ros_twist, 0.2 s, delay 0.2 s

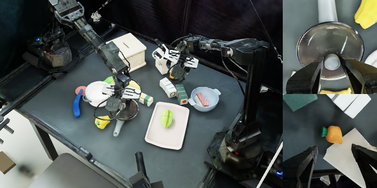R 240 -68 66, 15 26 -95, -33 92 21, 55. L -75 3 59, 0 0 -100, -35 94 0, 25. Camera -605 -449 915, 55 37 -75, 57 -82 1

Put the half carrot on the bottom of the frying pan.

right_twist: {linear: {x: 0.007, y: 0.006, z: -0.044}, angular: {x: 0.00, y: 0.00, z: 0.00}}
right_gripper: {position: 0.056}
left_twist: {linear: {x: 0.001, y: -0.003, z: 0.049}, angular: {x: -0.02, y: 0.00, z: 0.00}}
left_gripper: {position: 0.000}
